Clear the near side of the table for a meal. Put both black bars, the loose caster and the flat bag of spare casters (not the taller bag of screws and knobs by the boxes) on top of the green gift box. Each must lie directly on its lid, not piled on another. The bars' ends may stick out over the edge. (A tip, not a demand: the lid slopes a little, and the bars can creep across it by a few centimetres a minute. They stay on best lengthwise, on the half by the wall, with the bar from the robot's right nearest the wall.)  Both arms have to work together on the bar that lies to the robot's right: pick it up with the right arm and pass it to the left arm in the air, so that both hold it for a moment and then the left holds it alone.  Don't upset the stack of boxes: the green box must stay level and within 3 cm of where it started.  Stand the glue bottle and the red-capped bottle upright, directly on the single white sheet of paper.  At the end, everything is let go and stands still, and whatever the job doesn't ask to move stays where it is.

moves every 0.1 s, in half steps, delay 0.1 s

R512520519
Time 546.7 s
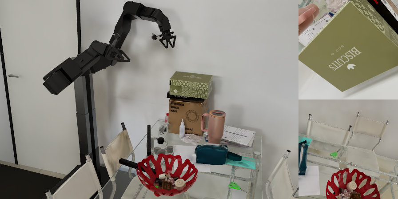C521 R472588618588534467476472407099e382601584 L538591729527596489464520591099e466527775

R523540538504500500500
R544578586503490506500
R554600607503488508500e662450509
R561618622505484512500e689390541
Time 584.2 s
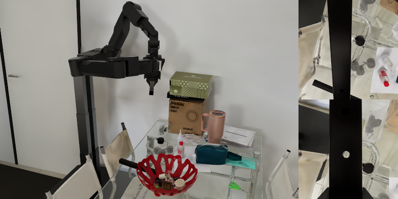C521 R506642687498588547600504497025e457587611 L510627716500600499600500497099e468529754

R514410505499500492490
R515428507499500492490
R507456509e499484508
R509472507499500494490e502492504
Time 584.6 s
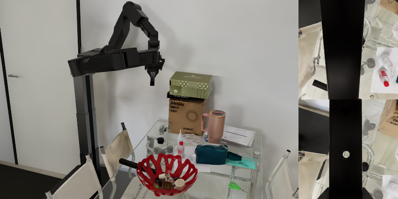C521 R507629686499589547600503497025e455579613 L510627716500600499600500497099e468529754

R507478509503498494490
R505480509
R507480509
R507480507
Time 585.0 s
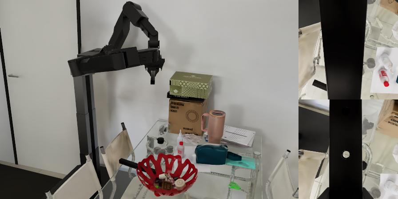C521 R508628686500589546600502497025e455579613 L510627716500600499600500497099e468529754

R505486507
R504492504
R502494502
R502494502
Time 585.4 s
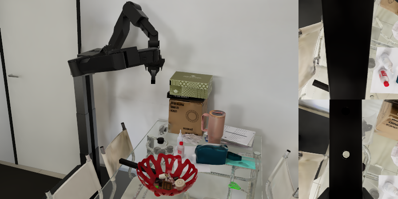C521 R508627687500588547600501497025e455578613 L510627716500600499600500497099e468529754

R500496500
R500496500
R500496500
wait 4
L500500500500500500460
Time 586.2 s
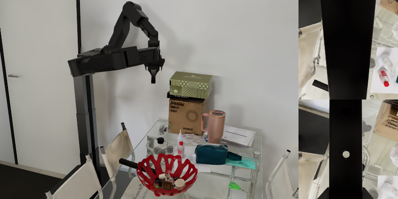C521 R508626687501588547600501497025e455578613 L510627716500600499600500497099e468529754

L500500500500500500460
L500500500500500500460
L500500500500500500460
L500500500500500500460
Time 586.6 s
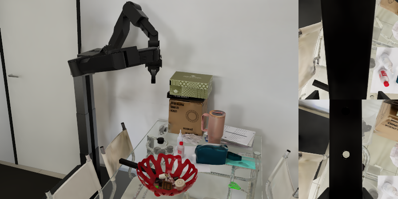C521 R508626687501588547600501497025e455578613 L510627716500600499600500497041e468529754

L500500500500500500467
L500500500500500500476
L500500500500500500476
L500500500500500500476
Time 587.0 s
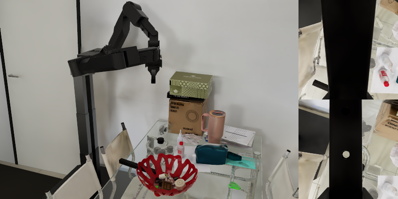C521 R508626687501588547600501497025e455578613 L510627716500600499600500497025e468529754

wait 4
R500500500500500500520
R500500500500500500520
R500500500500500500518
R500506498
R500508498
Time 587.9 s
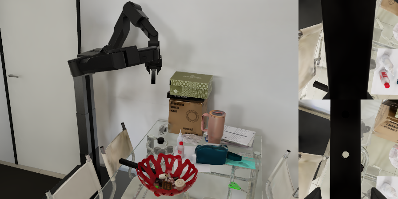C521 R508625688502588547600500497043e455577613 L510627716499600500600501497025e468529753

R498508498
R500506498
R499476490500502502506
R500444482500502500506
R506424458498506496509
R508420438500510496507
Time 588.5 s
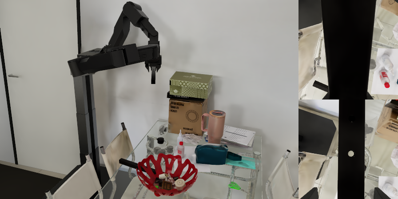C521 R507619687500588548600501499049e453575613 L510627716499600499600501497025e468529753

R508458394500524498500
R509490360502536500500
R500510341502540500500
R498514343504540500500e415510442
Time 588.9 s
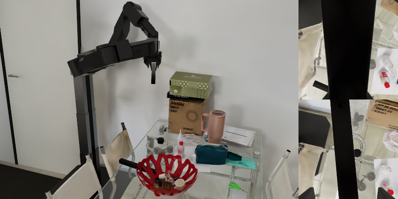C521 R508611668508588547599500485054e442572606 L510627716499600499600501497025e468529753

R491536355502544500500e413518444
R489554356500552500500
R470584385506556499500
R460614410504556500500
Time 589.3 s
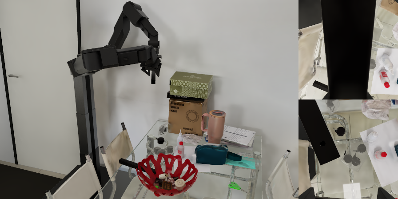C521 R508617638527586543587497450054e425577595 L510627716499600499600501497025e468529753

R442648449505550507500
R444652473506550505500
R439650488504546504500
R436652492504544504500
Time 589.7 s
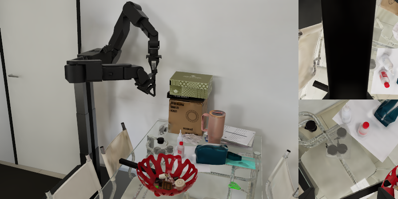C521 R504642624546584529557497418054e409588587 L510627716499600499600501497025e468529753

R438652496506544505500
R438652494506546505500
R440652493504548504500e499568492
R440650493504548504500e512574495
